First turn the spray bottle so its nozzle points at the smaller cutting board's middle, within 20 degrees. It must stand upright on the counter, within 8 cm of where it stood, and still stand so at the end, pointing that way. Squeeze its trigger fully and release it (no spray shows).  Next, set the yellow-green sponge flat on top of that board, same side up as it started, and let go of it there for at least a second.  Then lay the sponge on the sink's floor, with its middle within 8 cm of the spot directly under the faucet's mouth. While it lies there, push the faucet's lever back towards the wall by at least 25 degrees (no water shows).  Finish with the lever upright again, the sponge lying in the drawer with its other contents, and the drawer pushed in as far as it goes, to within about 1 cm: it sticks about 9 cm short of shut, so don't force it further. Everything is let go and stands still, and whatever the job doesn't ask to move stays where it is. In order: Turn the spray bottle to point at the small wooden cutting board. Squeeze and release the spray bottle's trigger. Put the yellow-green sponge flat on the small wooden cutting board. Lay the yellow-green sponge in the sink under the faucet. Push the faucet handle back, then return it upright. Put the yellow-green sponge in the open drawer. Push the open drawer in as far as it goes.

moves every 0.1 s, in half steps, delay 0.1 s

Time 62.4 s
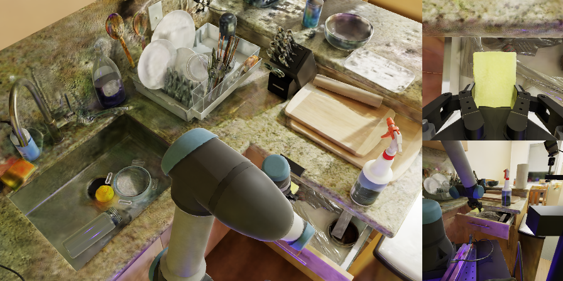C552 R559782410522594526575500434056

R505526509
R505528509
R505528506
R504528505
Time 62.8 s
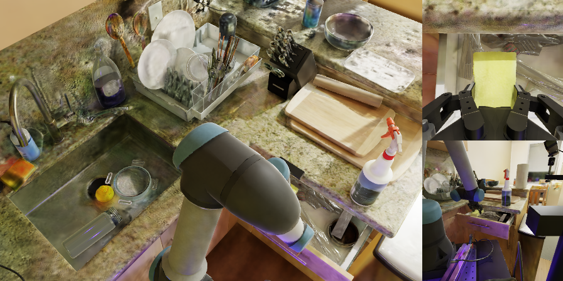C552 R560787411522594526575501434056

R503526503
R500528503
R498530501
R500530500
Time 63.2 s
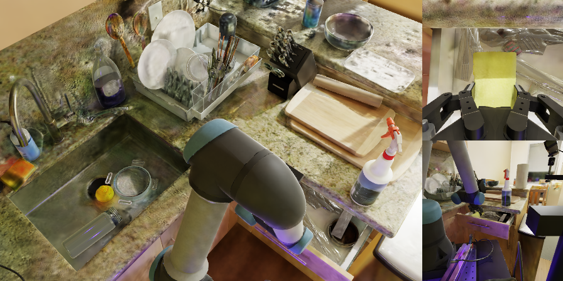C552 R560792412522594526575501434056

R499530498
R499530498
R497526500
R498520501
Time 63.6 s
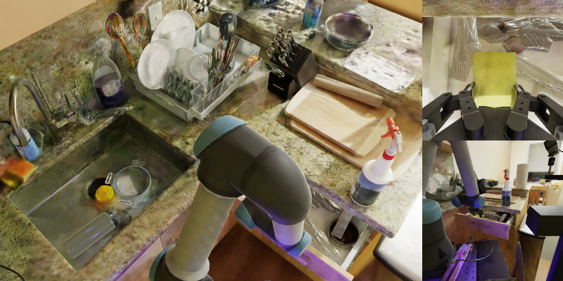C552 R560797412522594526575501434056

R498512501
R498508501
R498504501500500500525
R498504501500500500525
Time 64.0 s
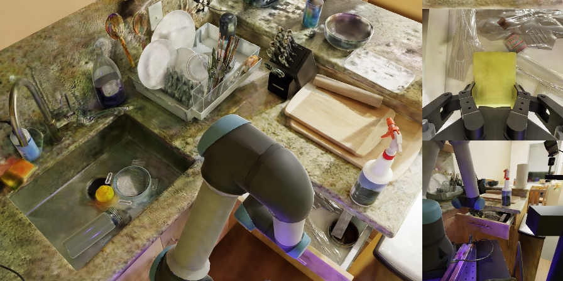C552 R560799412522594526575501434056

R498502501500500500525
R498502501500500500518
R497490500500500500507
R495478497
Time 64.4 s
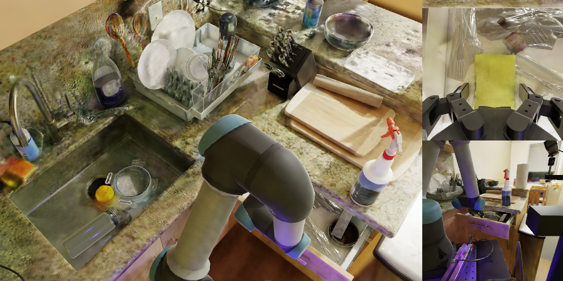C552 R560800412522594526575501434081

R495468494
R495466494
R495466494
R495466494
